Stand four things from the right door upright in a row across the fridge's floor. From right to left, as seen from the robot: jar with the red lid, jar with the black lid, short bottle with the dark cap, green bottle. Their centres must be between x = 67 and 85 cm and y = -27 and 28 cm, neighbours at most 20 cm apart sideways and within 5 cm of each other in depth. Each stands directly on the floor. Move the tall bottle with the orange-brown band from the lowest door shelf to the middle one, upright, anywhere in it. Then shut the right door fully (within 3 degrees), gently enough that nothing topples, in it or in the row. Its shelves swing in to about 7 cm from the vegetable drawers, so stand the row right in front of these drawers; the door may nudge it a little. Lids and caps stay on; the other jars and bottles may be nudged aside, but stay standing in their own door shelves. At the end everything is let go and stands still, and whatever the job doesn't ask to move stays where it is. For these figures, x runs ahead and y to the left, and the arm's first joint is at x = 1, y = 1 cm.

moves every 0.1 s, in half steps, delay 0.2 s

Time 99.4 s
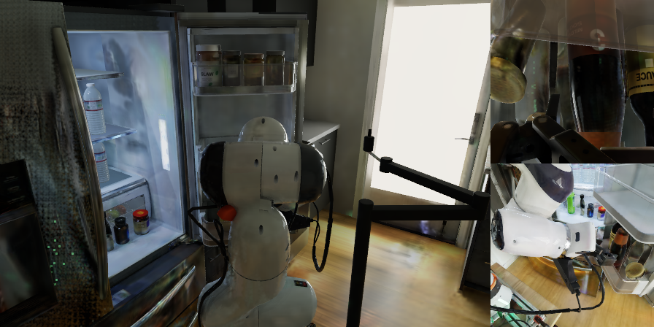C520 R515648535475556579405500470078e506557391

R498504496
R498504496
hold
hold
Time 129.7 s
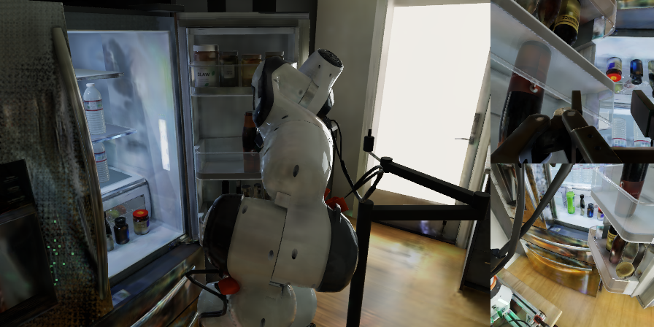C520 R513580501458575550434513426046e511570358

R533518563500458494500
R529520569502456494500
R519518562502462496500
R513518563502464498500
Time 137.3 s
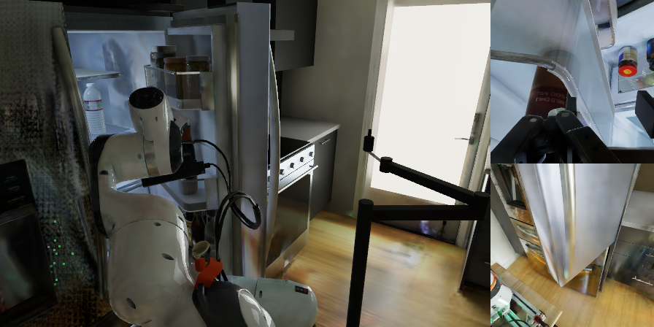C520 R443596483495575566403513479053e479598335

R432524495492532501500
R446524496492528501500
R456524498492524501500
R474524500492518501500
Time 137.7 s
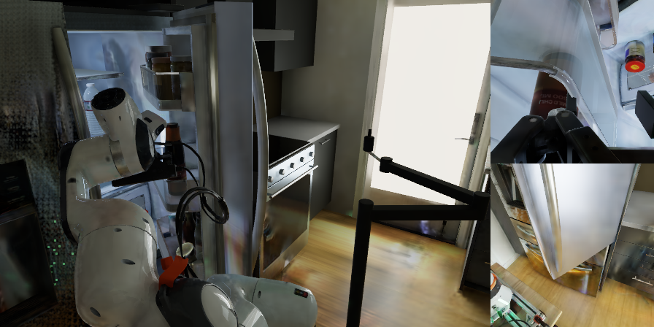C520 R433596482504575566401512492053e471599338

R486522503492514499500
R500504502496514502500
R512486501498516504500
R520464500502520504500
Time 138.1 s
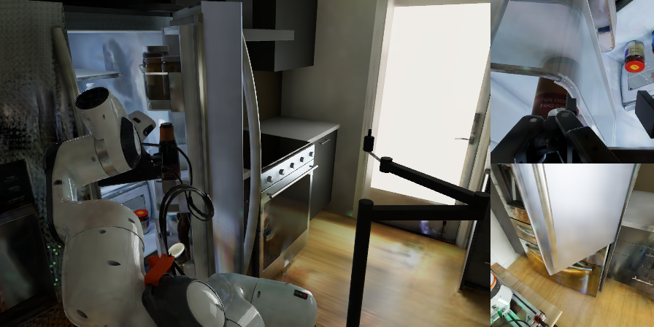C520 R429596482507575565401511497053e468600340

R528448500504524506500
R540450505505528506500
R551458510507534507500
R559470513510536505500
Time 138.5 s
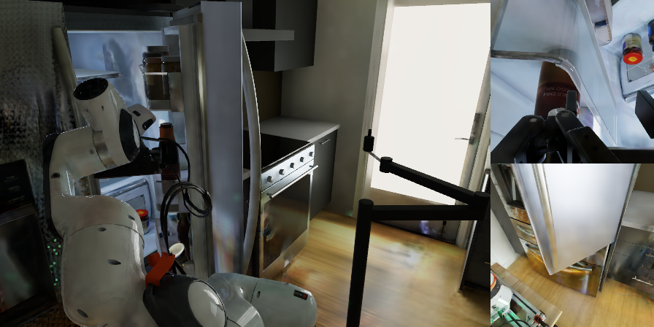C520 R429590480505575566400506501053e467599340

R561478513512538503500
R553492510508532499500
R544500508506526495500e474522504
R536508505503522492500
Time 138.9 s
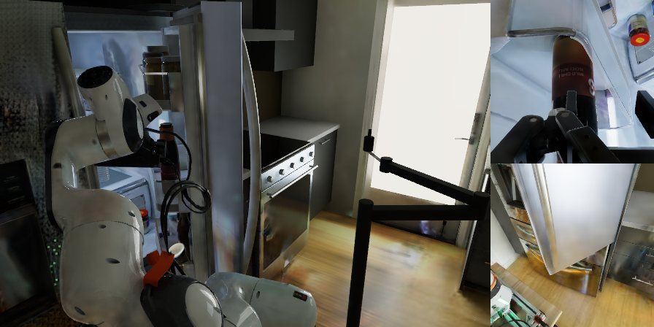C520 R433584481506573568401499510053e466599341

R532510505503518492500
R530512506500518494500
R528512506500516494500
R524510506500514494500
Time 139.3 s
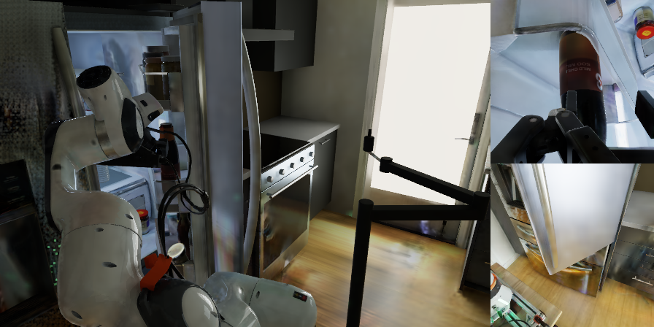C520 R434583481508572569401498514053e465600341

R516510505500510494500
R508506503502506496500
R502504502
hold
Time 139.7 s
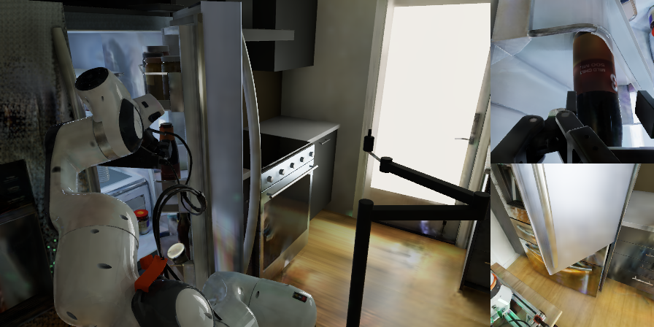C520 R437584482514571569402500520053e463601342

hold
hold
hold
hold
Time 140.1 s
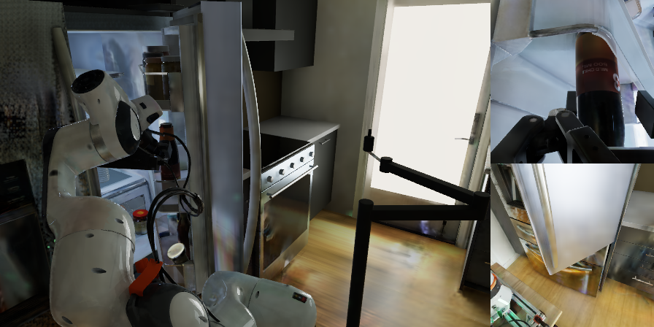C520 R438584482516571569402501522053e462603341

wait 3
R506490472496492502500
R515482443494486502500
R517482435492484501500
R525480420490480501500
R527482414488478499500
R531480408488478497500
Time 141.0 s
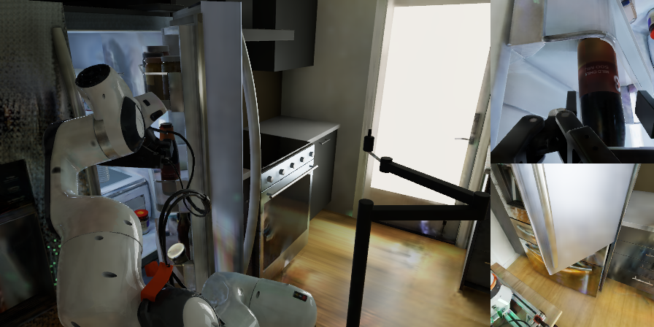C520 R439582476511572568402499517053e466602339

R526486430490482497500
R530484432490480495500
R536484431490478495500
R544480421488476495500
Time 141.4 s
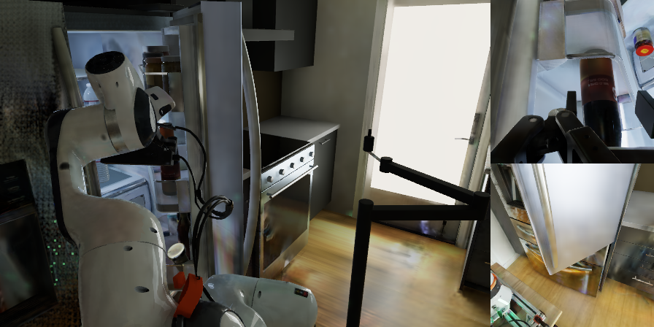C520 R443578464504576565400498508053e475603334

R535484437492480495500
R545482445492476495500
R558482455492470495500
R574482456490466495500e577486490
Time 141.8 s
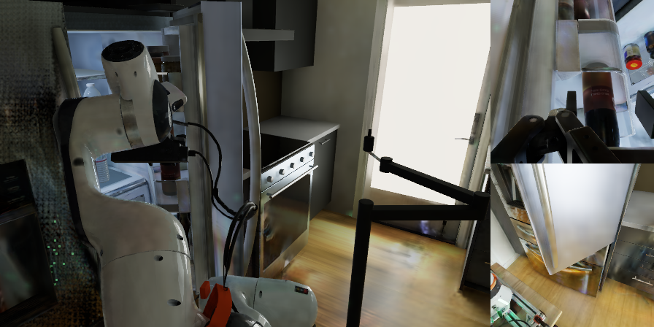C520 R448575454498578562400498498053e483603331

R586486473490462495500
R589490489492460495500
R590494503492460495500
R564500507494470496500
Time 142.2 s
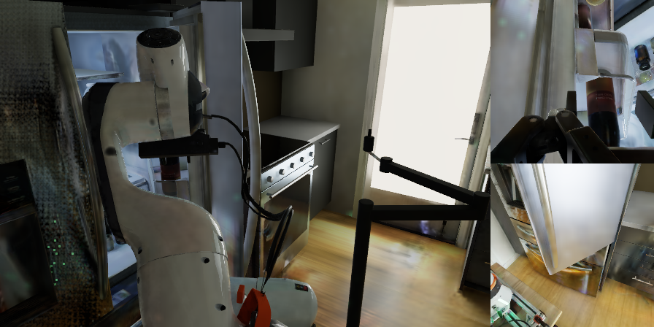C520 R459572449490580560401499484053e492603329

R561500517494472496500
R566498525495470494500
R578496532496468494500
R560496527496472496500
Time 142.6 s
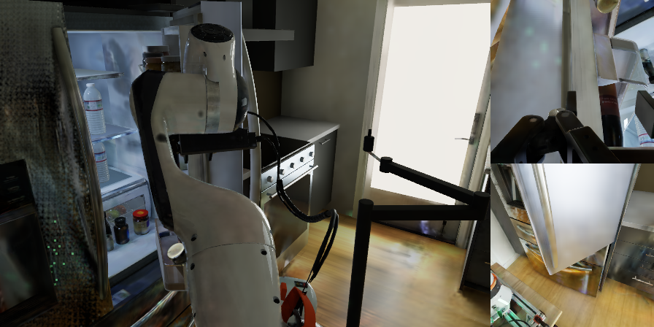C520 R471571449481581556405499470053e502601329

R562496529496470496500
R566494531498470496500
R577492534498466496500
R560490529498472496500
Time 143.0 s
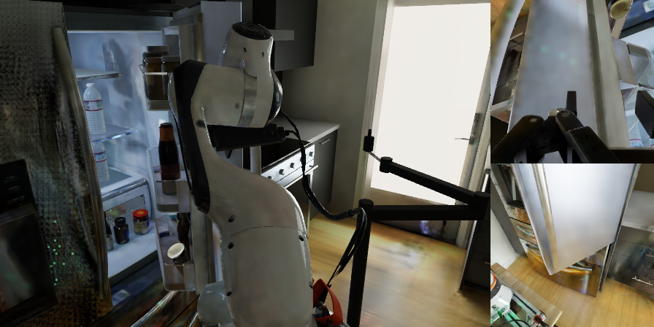C520 R482571452475581553409499458053e508598331

R562488531498472496500
R566484531498470496500
R579482535498468496500
R564482527496472496500
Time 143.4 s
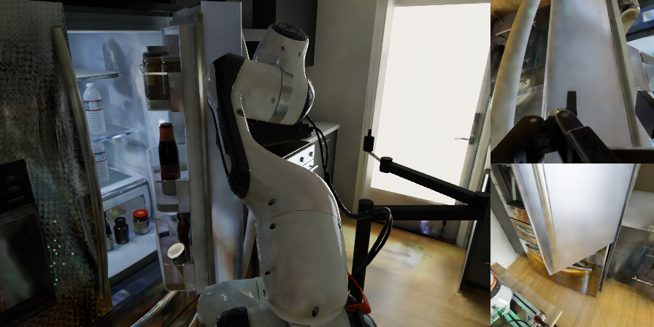C520 R493572456469581549415499447053e515595333

R566482527496470496500
R570482528496468494500
R582480531496466494500
R564482525496474494500
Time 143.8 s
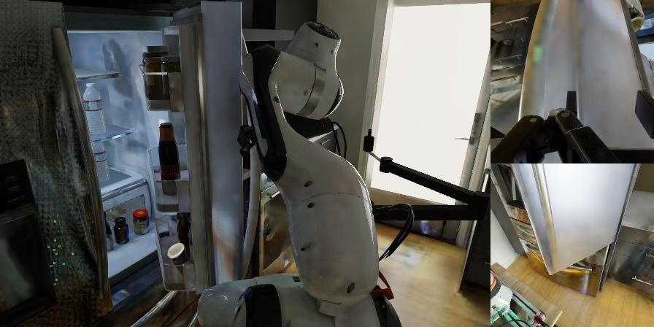C520 R504571460463581545422499437053e522591337

R565482535498470496500
R567482542498464496500
R569482544498462496500
R557482559500456500489
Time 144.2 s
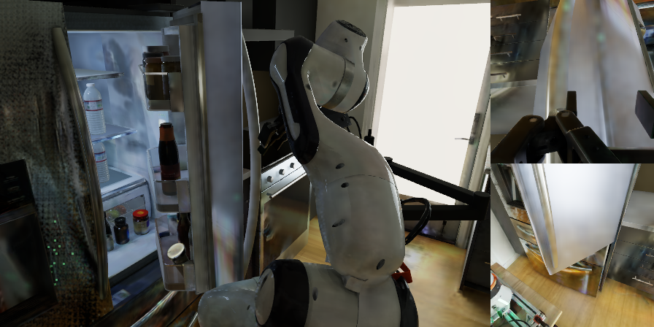C520 R514570464458581540431500428053e530587343

R542482574502450502489
R517486586504446504480
R497486588505448506488
R488486571504458504489
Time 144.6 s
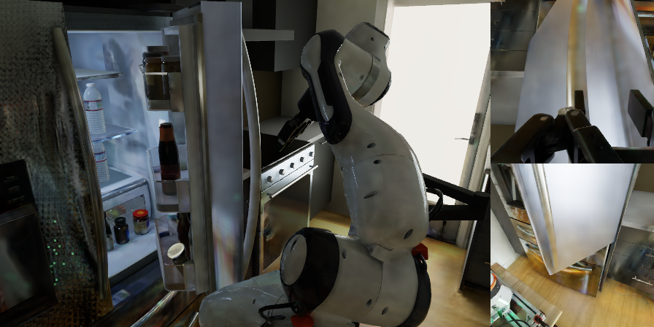C520 R523570471449580532447500415041e538582353

R481482559504464506486
R482478547504468506487
R485478539504470506491
R487480535504474506500
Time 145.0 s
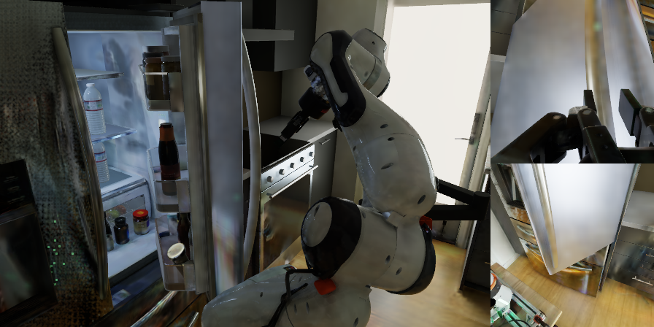C520 R522571482441578522465500406021e546578366

R487480531502478506500
R488480521502484504500
R491480517502484504494
R491480517502484504494
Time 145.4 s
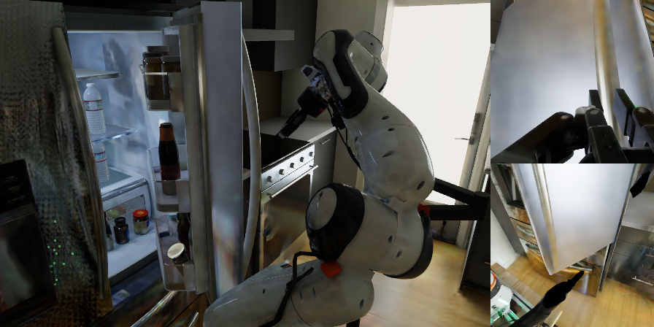C520 R520571487437576517474500403017e549576372

R490482519502484504500
R488482523502484506500
R488482521502486504500
R491482515502488504500
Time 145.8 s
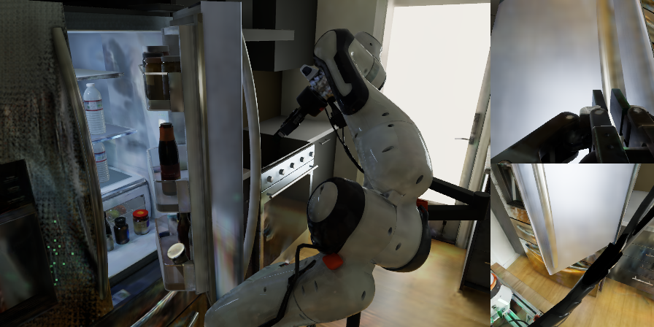C520 R519571489436575514479500402011e550575376

R493482509502492502500
R496482506502492502500
R496482504502494502500
R496482504502494502500
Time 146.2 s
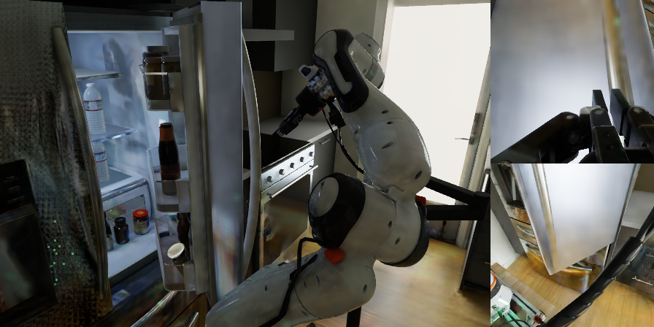C520 R519571491434575512481500402011e550574378

R496486506
R496492506
R498496504
hold
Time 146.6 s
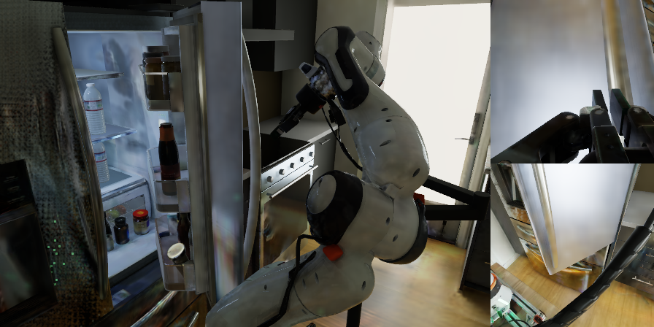C520 R518569491433574511484501401011e550574379

hold
hold
hold
hold
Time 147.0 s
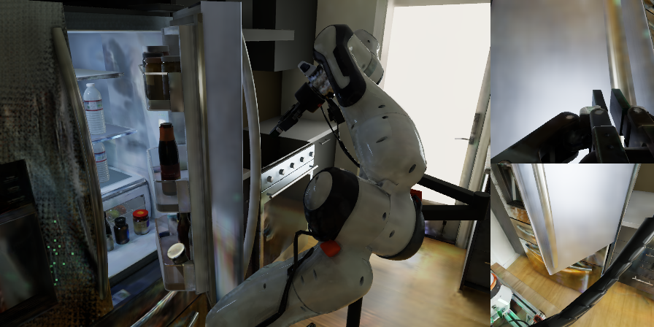C520 R518569491434574511484501401011e549573380

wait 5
R487500489
R473502482
R464502477
R460504475
R458504475
R456504474500508502500
R454506472500512504500
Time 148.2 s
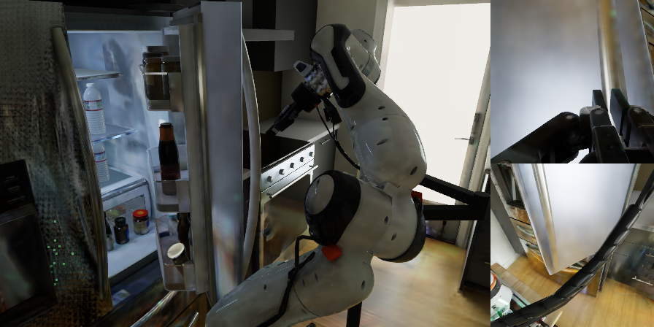C520 R514568488433574509487501401011e549573378

R450506472502516504500
R442506467502518506500
R429506458501518508500
R410506449501518510500
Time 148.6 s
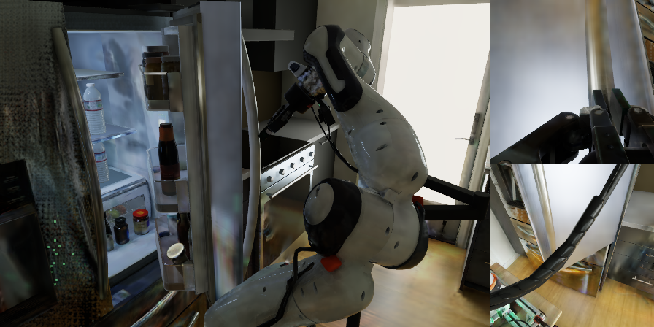C520 R510568485434574511484501401011e548575374

R396506443501518510500
R413506455501514510500
R409508459501514510500
R409510463501518510500
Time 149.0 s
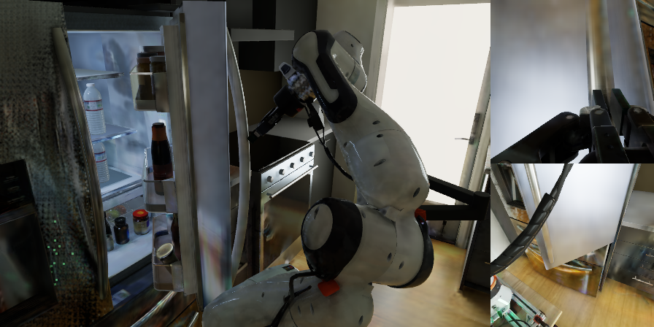C520 R501568479433572516477501403011e546578365

R422510472501518508500
R416510471501520508500
R408510471501520508500
R418510475501518508500
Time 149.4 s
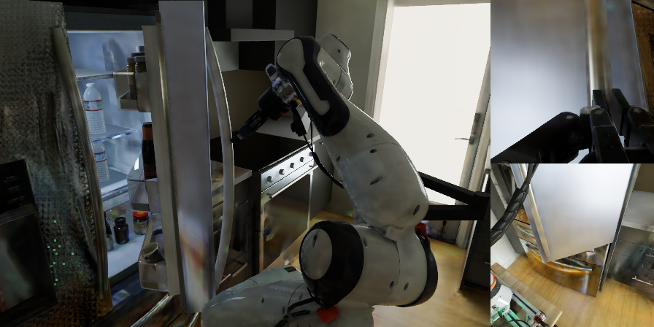C520 R490567473431570520473501404011e544582357

R410510477503518508500
R403512478503520508500
R417512483503520508500
R413512485503520508500
